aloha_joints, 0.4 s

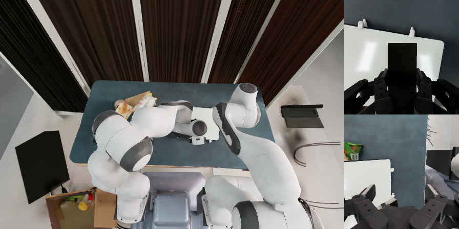R joints 0 -40 -1 -154 0 113 45, 328 -253 307, -2 1 -100, -100 1 2, 85. L joints -11 0 -32 -146 57 159 32, 383 -95 166, 46 -3 -89, -13 99 -10, 44. Camera -162 29 1205, 52 2 -85, 6 -100 2
[-0.184, 0.008, -0.562, -2.540, 0.995, 2.781, 0.556, 0.52, -0.007, -0.692, -0.011, -2.686, 0.000, 1.972, 0.780, 1.00]

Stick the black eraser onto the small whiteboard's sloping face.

[-0.205, 0.177, -0.555, -2.397, 1.199, 2.711, 0.403, 0.05, -0.007, -0.692, -0.011, -2.686, 0.000, 1.972, 0.780, 1.00]
